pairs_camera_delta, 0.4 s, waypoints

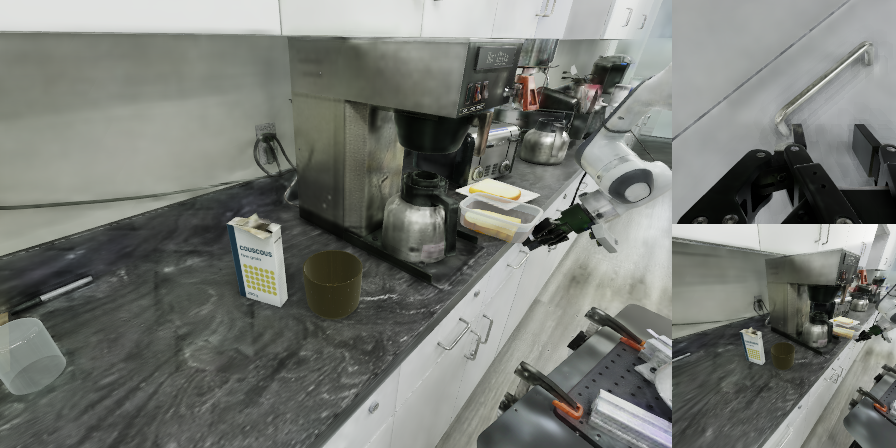R 577 61 966, -65 55 53, -75 -33 -57, 41. Camera 438, -1 -88 -48

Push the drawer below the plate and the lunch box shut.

position x=+31 y=-2 z=-69 rotation rx=+2.2 ry=-1.7 rz=-2.6 grip=+5
